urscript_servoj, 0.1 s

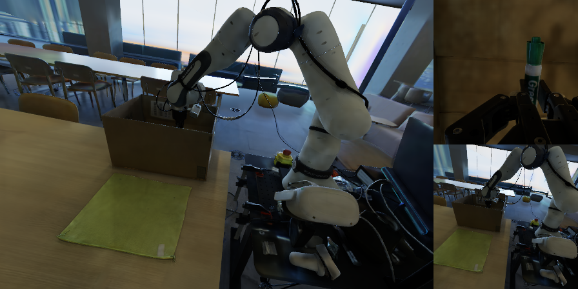R joints -11 39 -11 -105 13 143 -35, 586 -239 107, -2 0 -100, -7 100 1, 17. Camera 342 579 585, 4 -86 -50, -98 -13 14
servoj([-0.1932, 0.6867, -0.1957, -1.8410, 0.2193, 2.4894, -0.6049])
rq_move(206)

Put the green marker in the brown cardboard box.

servoj([-0.2223, 0.8239, -0.1688, -1.7547, 0.2400, 2.5589, -0.6210])
rq_move(255)
